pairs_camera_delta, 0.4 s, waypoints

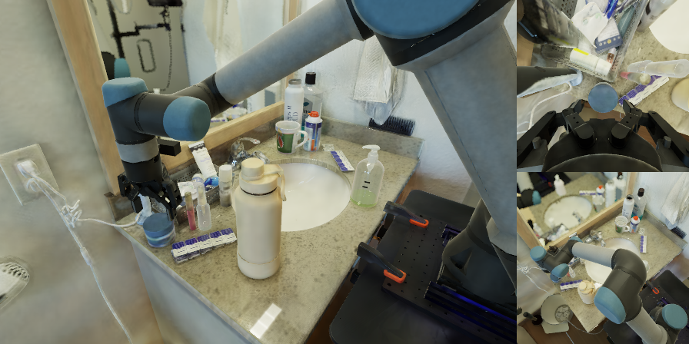R -242 96 659, 1 86 51, 95 16 -27, 85. Camera 499, 0 -86 -51

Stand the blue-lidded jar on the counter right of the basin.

position x=+2 y=+41 z=+23 grip=+1
